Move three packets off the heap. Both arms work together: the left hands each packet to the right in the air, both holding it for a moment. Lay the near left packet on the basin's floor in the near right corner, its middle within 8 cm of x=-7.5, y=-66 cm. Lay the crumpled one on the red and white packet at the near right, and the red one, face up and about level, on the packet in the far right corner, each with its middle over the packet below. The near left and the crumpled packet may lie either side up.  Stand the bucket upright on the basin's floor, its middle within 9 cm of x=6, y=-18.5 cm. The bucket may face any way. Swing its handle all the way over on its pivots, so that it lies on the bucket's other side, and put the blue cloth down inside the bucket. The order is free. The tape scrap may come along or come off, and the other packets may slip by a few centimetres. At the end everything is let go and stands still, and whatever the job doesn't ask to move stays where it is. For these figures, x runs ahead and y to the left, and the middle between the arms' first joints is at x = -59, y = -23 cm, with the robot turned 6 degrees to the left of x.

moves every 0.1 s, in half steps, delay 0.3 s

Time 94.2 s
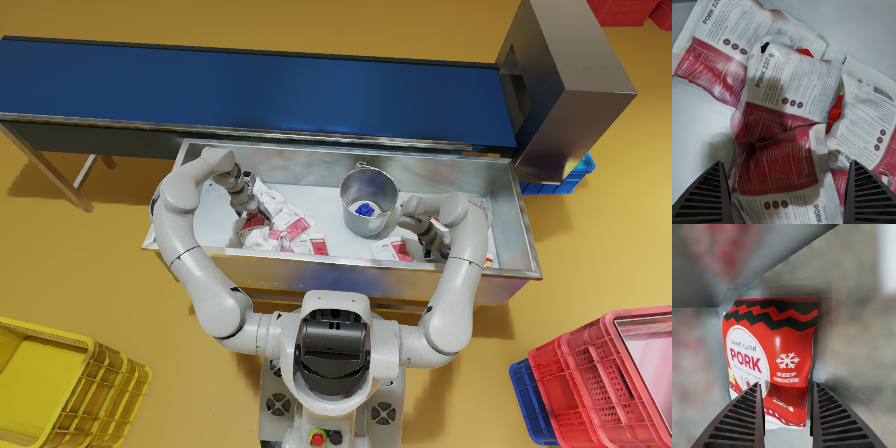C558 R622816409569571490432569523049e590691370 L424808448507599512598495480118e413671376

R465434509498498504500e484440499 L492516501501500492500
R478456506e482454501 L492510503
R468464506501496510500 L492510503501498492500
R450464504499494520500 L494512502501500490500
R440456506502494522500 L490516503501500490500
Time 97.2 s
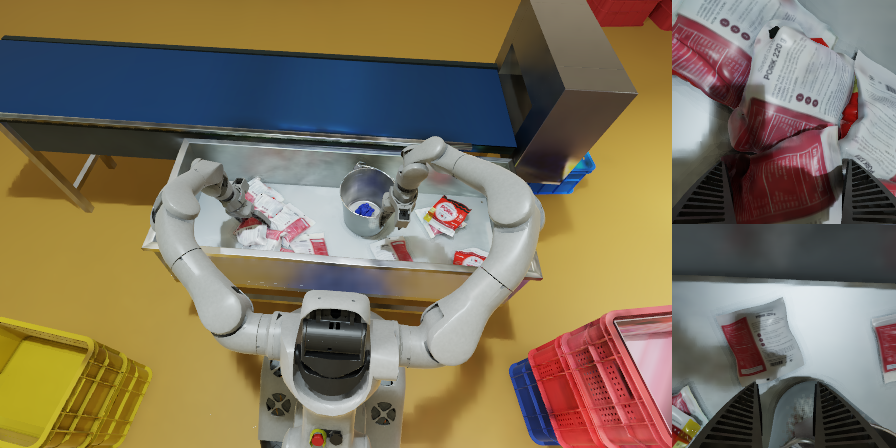C558 R549772418494600505400494503055e601662355 L422817449522597513596481479113e410680377

R460496497501498516500 L503484492500500494490
R442490496503498520500 L505470492501500492490
R432488497504498524500 L508458499503500492490
R458494497501498516500 L508470499502500494490
R458494497501498514500 L508470497502500494490
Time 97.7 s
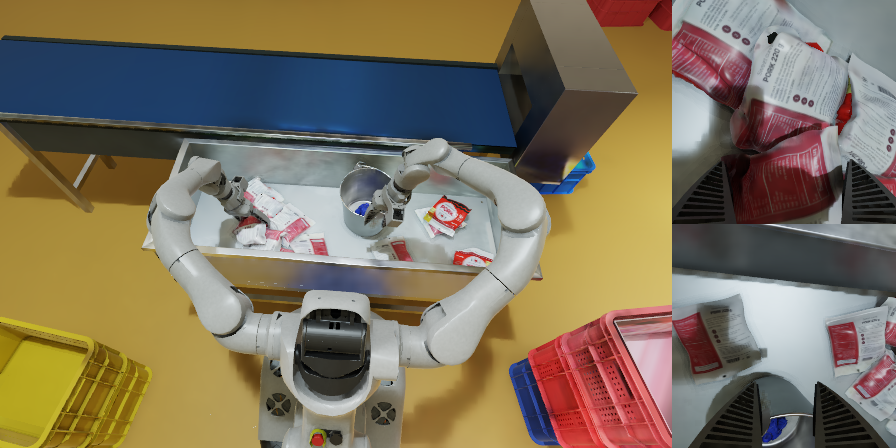C558 R534767418477597508403477499055e604665353 L421814448523596514596480479113e407678375

R440490496503496520500 L508462495503500492490
R432488497504496524500e518538501 L508456497505500490490
R458496497501498514500e514532501 L508468499503500492490
R460502495501500514500 L508468499501502492490
R440494498503498520500 L508462497503502492490
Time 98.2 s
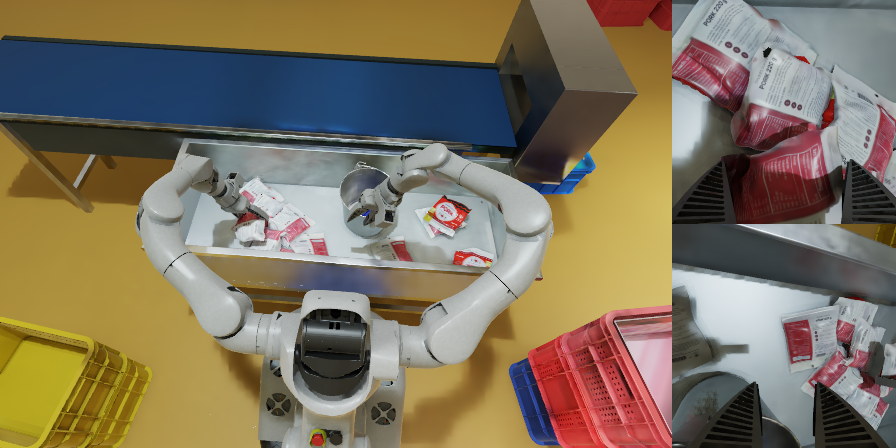C558 R518763419459591511409460495055e607669353 L422806448528595516595476478113e403674370

R430492499502498524500 L506456500503500492490e472490472
R456498499501498516500 L508468499504500494490
R458500499501498514500 L508474493501500492490
R440496502501498520500 L506466494501500492490
R430496501502496524500e499548514 L508456499503500490490
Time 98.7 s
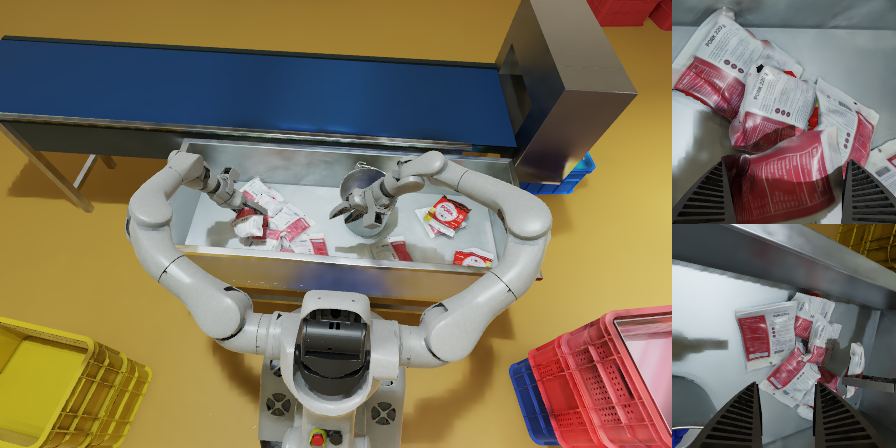C558 R504761419445582512417445491055e609676354 L422798448533592519593471477113e398671365

R456502497499498514500e501540510 L508470497503500492490
R460510497497498514500 L506470498503500492490
R440502504501496520500 L506462498503502492490
R430504505502496524500 L508456497503502492490
R456506501499498514500 L510468497502500494490
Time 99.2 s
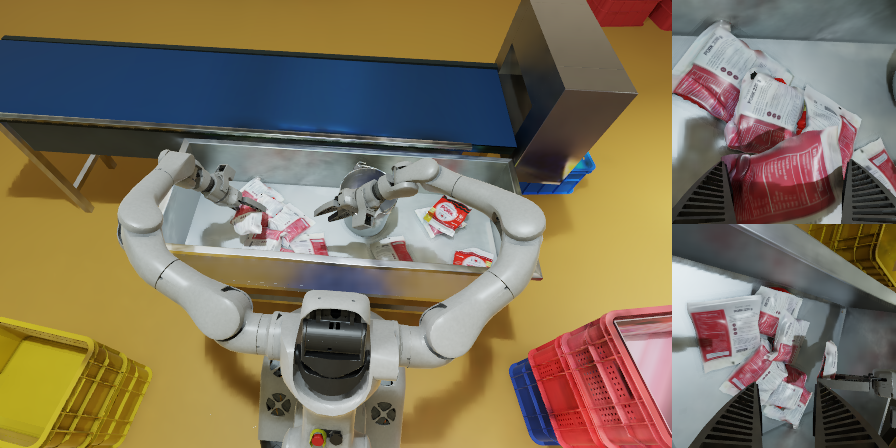C558 R490759420432572513427433488055e608683356 L422791447539590521591466476113e394670361

R456508503497498514500 L508468497503500492490
R436500509499498520500 L510462497503502490490
R430508507500498522500e478558522 L508456497503502490490
R454508503499498514500e485546515 L506468500504500494490
R458516501497498514500 L504468500504500494490
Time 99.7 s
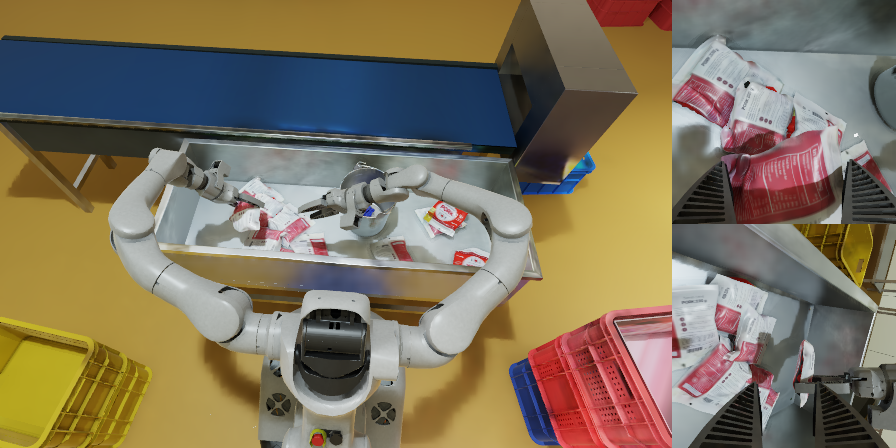C558 R475757421420559511440421485055e605690360 L423784447544587523589462474113e391668357

R438506509499496520500 L508462497503500492490
R434508507500496522500 L508458497503500490490
R454510503499498514500 L508468497503500492490
R462510503499498510500 L508472497502500494490
R462504505501498512500 L508474497502502494490
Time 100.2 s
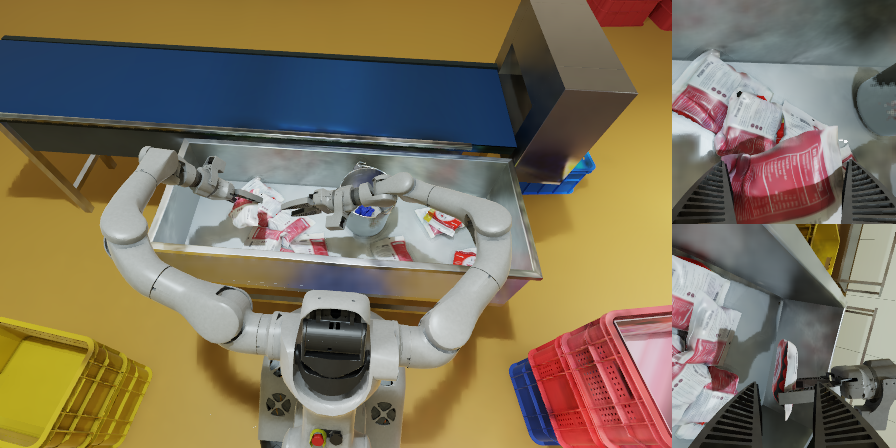C558 R459756424410544510455412482055e599701365 L423776447548584526587458473113e389667353

R464506503499498510500e477540508 L506474498502502494490
R472508502499498508500e478536506 L504478500
R480514498498498506500 L504482500502500496490
R482510495498498504500 L504484500
R486506499498498504500 L506484500
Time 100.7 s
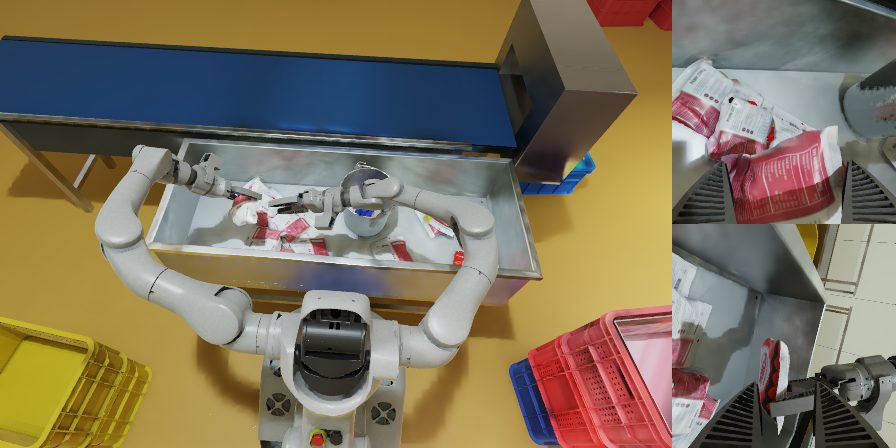C558 R449756426406533509466408480055e593708368 L423771446552581527585455472113e387667351

R488504501 L506486500
R490506499498500504500 L506486500502500496490
R490504497 L506488500
R492506501500500502500 L508488499e506488500
R490502501500498502500 L508488499e508486501
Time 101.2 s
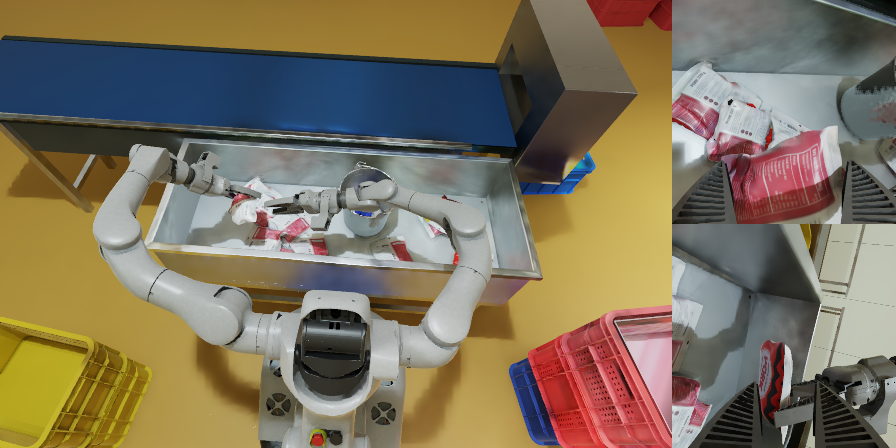C558 R445757426405529507470407480055e589712369 L423768446553580528584454472113e387666350

R494504500 L513476509
R498504496 L512482505
R502504496 L510488503
R502504496 L508490501
R502504496 L508492501
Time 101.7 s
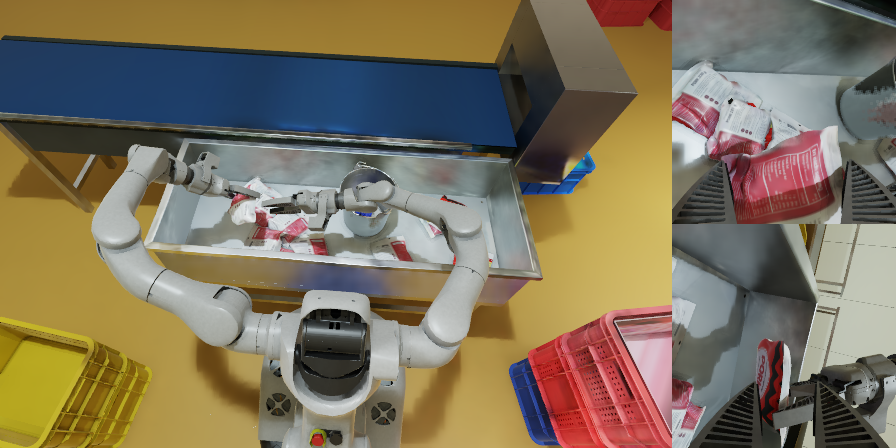C558 R443757426404527507472406480055e588713370 L423768446553580528584454472113e387665349

R500504496 L508492501
R500504498 L508494501
L506496502
L504496502
hold
hold
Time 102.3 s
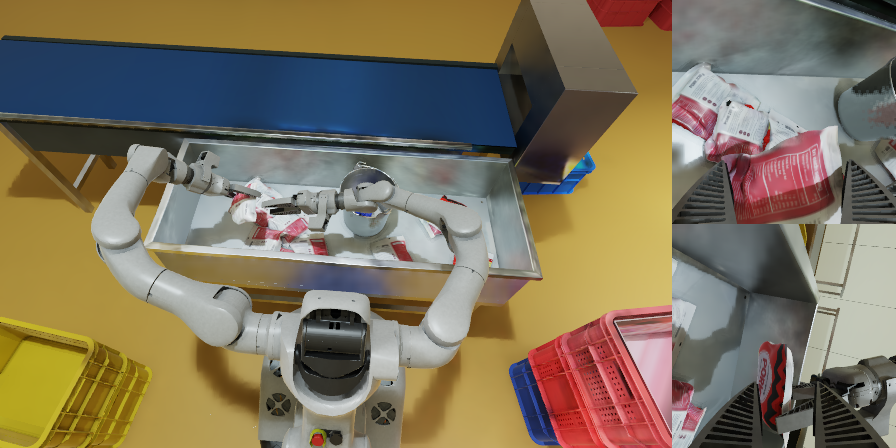C558 R444757426404527507472406480055e587714370 L423767446554580528584453472112e387665349

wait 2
R480506501500498500500
R462510503502496498500
R458510499502494498500
R474504498
R478504500
R478504502
R478502500
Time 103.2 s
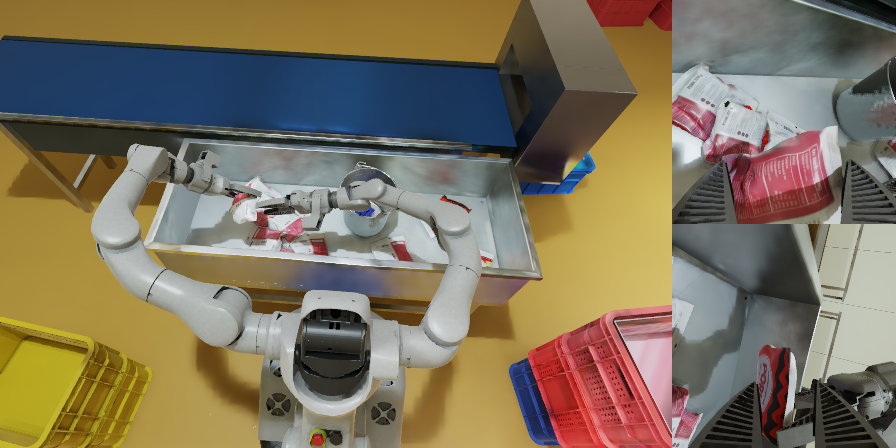C558 R438759427404528504471407479055e581715372 L424767446554579528584453472112e387665349

R482502501
R486500503
R488500505
R490500507500502500491
R490500507500502500491
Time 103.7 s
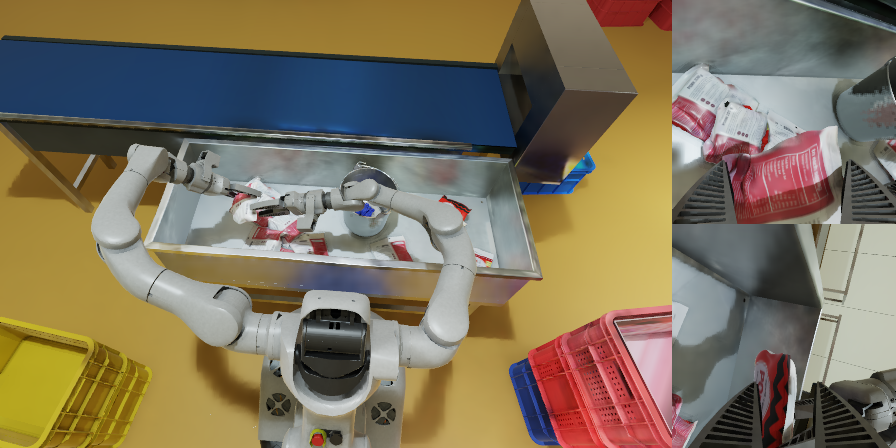C558 R433761426404529503471407479055e577716373 L424767446554579528584453472112e387665349

R488498505
R488498505
R494498506500502502460e494512498
R498498506500502502460e498510498
R500502504500500500477
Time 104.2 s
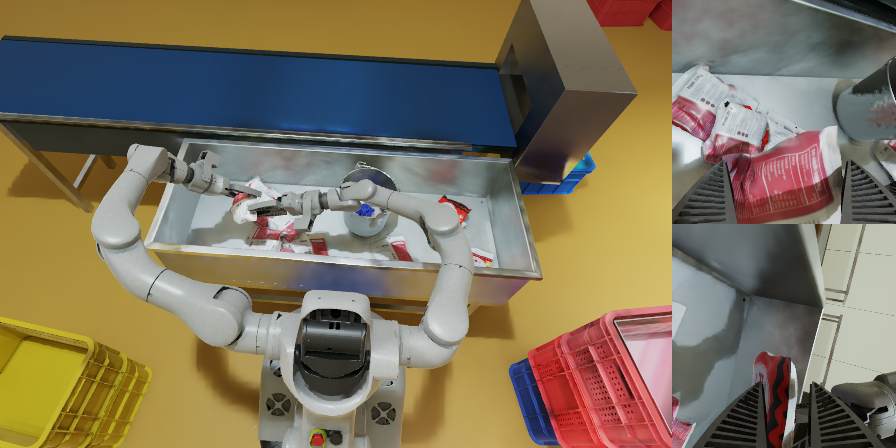C558 R431761426404529503471407478045e575716374 L424767446554579528584453472112e387665349

R498496502500500500492
R498496502500500500493 L498502498
R500496502500500500493 L498502498
R500496502
R500496502
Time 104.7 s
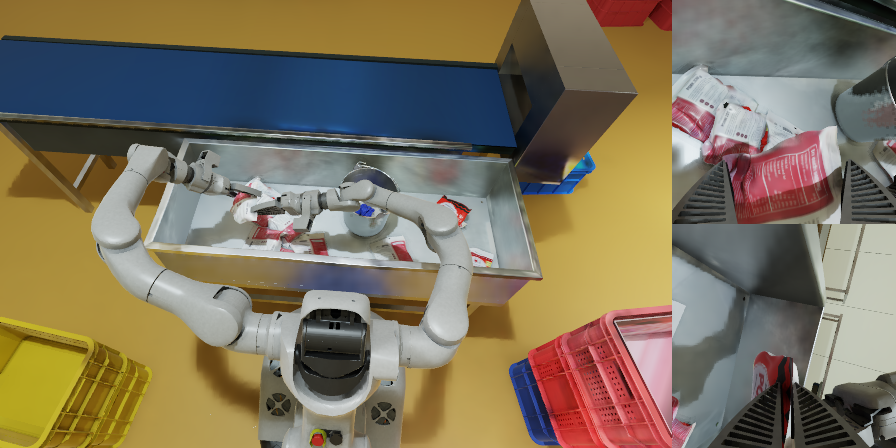C558 R430762426404529504471407478009e575718373 L424766446554579528584453471111e387665349

hold
hold
L498502498500500500514
L498502498500500500510
L498502498500500500508
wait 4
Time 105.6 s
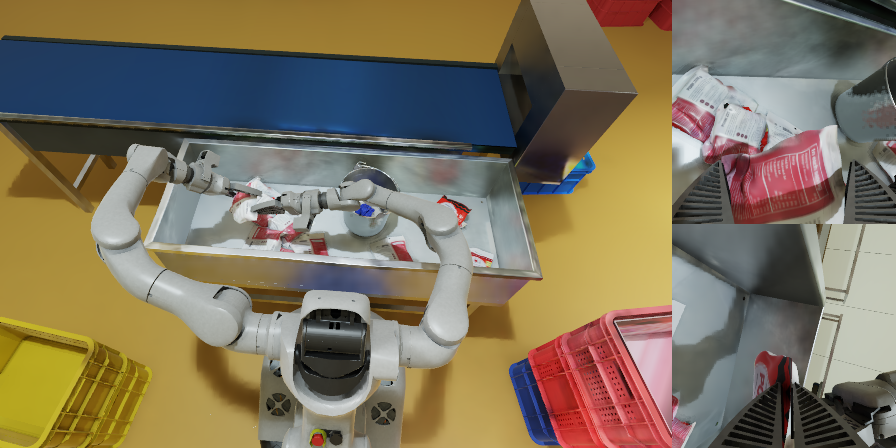C558 R430761427404529504471407479008e574717374 L424766446554579529583453472118e387665349

L487482493
L473464486
R530498498494504500494 L473456488
R560494496486506499494 L477456492
R570496501486508497494 L481460493
R568488503480510496494 L479456494
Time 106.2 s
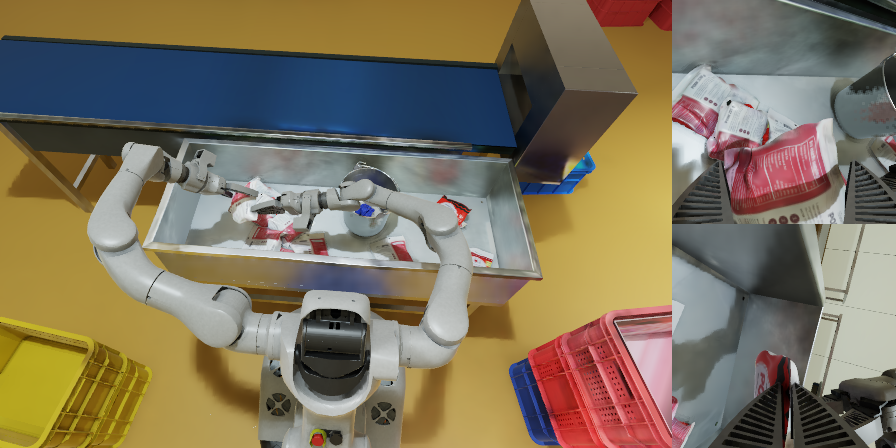C558 R431761426404528504472406480007e576717373 L421763444554579528583453471119e386664347

R569478505469514494494 L477450492
R548482504480510496494 L486462495e512474497
R548482504480508496494e535496483 L486460495e514472497
R558478504472512496494e541494479 L484438503
R544486503480510498494 L488456503
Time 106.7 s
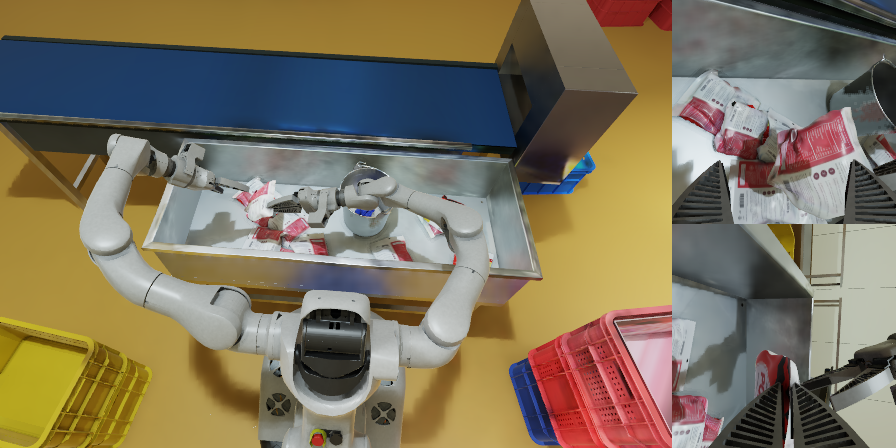C558 R446756427405531507469405500007e589713369 L416754441554579527583453472119e386660344

R546486503480508496494 L494482500
R559476506471512494494 L498494500
R546480505482510495494 L498496500
R546482505482510495494
R559478506470512496494
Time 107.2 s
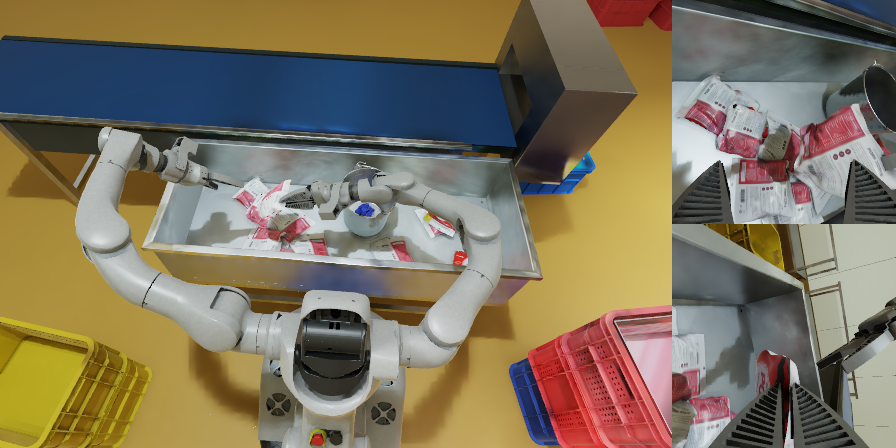C558 R458750428407535508468408524007e597710366 L413746441554579528583453471119e388656343

R545482509480510498494e523494482
R547482507482510495494e525494480
R558478504472512496494
R545482507480510496494
R547482507480510496494
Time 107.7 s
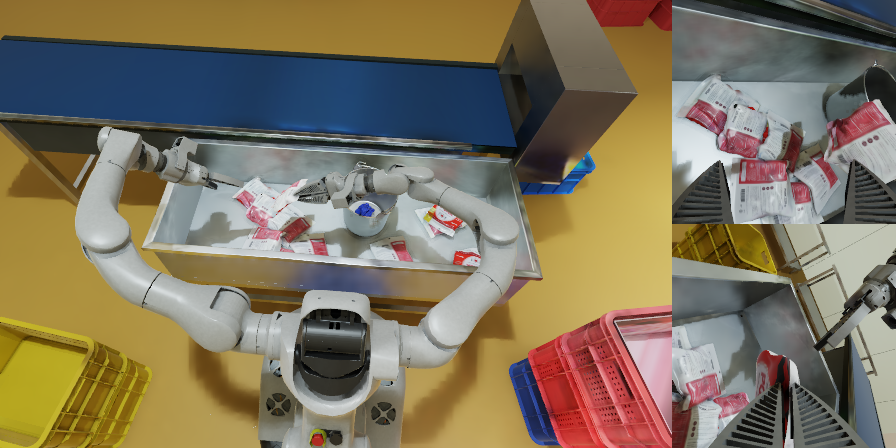C558 R469743429408539509469416545007e604705361 L413746441554579528583453471119e388656343

R558480504471514494494
R545484507480510496494
R548486504480510496494
R562486501469514494494
R546490503482512495494
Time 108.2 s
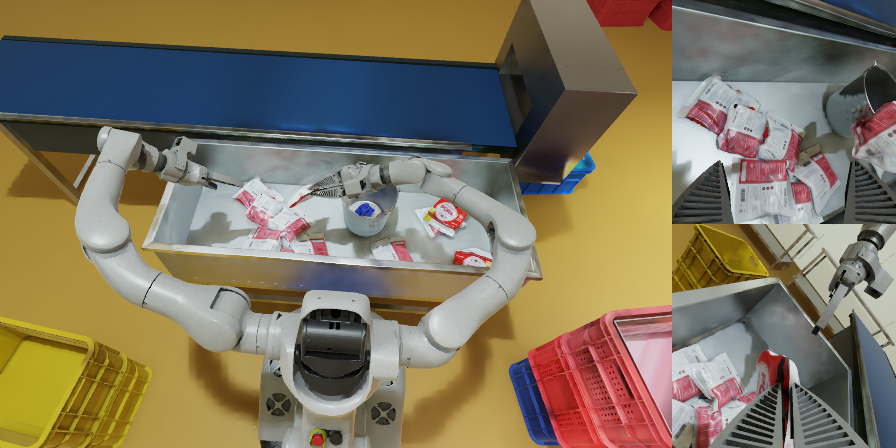C558 R481737431410544509472430565007e610701356 L413746441554579528584453471119e388656343

R546494501482512495494e518500479
R562494495469516494494e520500474
R574500494465520493494
R576502492467520492494
R573502489467520492494
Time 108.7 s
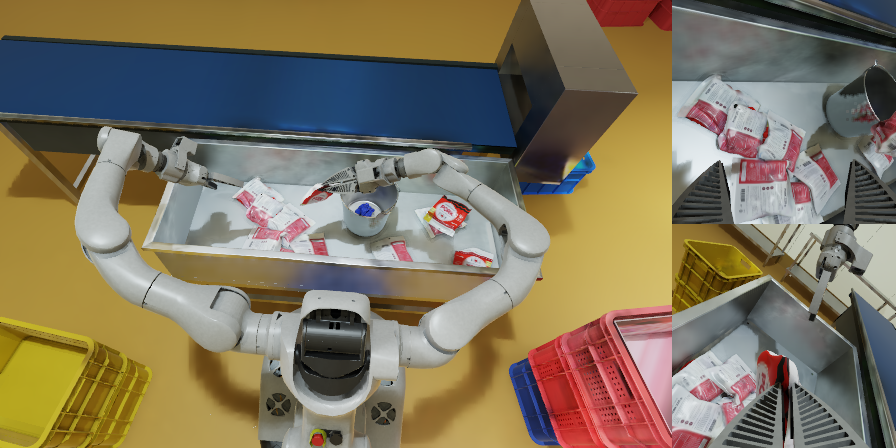C558 R494733431413548509478446581007e614697352 L413746441554579528584453471119e388656343

R575512486467522492495
R545508491482512495495
R545512489482512495495
R559520482473518492495
R547516486481514493495
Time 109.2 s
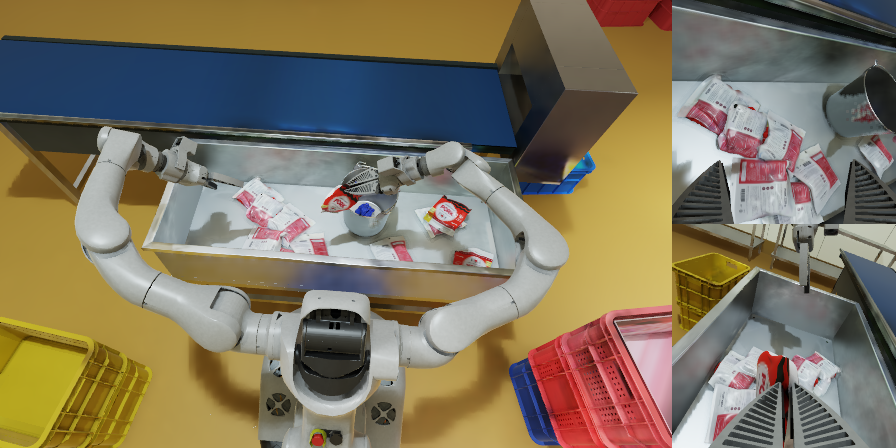C558 R511733429417556510492472596007e619695345 L413746441554579528584453471119e388656343

R543516485484514495495e511506481
R556528478475518494495
R545526481480514496495
R545524483478514496495
R555532478471520494495
